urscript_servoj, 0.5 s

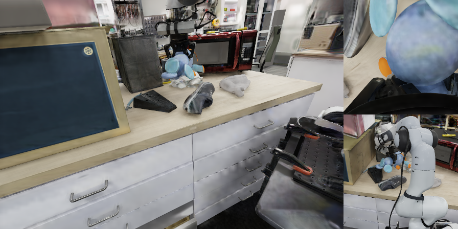R joints -11 20 21 -101 -18 122 76, 656 60 168, 8 -13 -99, 86 52 1, 55. Camera 192 565 283, 65 -58 -48, -70 -71 -9
servoj([-0.1873, 0.3412, 0.3619, -1.7676, -0.3203, 2.1310, 1.3214])
rq_move(96)

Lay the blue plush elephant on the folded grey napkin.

servoj([-0.1973, 0.3209, 0.3738, -1.7600, -0.2941, 2.0925, 1.2985])
